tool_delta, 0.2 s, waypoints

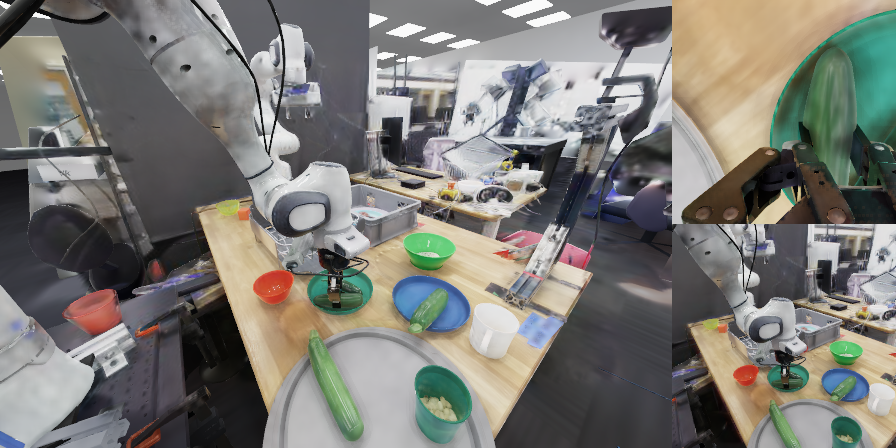R -20 424 441, 0 100 -1, 7 1 100, 31. Camera 448, -2 43 90, 100 5 0

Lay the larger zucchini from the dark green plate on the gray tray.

R500500499500500500501
